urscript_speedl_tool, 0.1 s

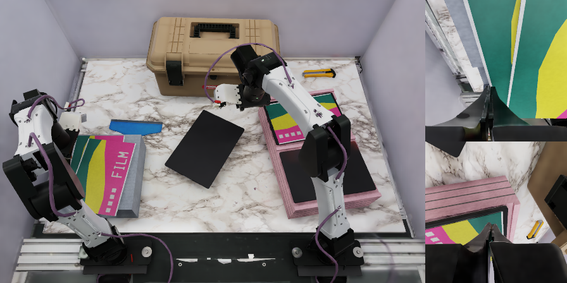R 146 803 587, -4 97 24, -16 -25 95, 3. L -436 847 396, -1 100 4, 99 2 -13, 0. Camera 960, 0 87 49, 100 0 0

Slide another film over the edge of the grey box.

speedl(in_tool([0.199, 0.061, 0.096, -0.47, 0.43, -0.39]), a=5) # right
rq_move(181) # right
speedl(in_tool([0.001, 0.001, 0.005, 0.00, 0.00, 0.00]), a=5) # left
rq_move(254) # left
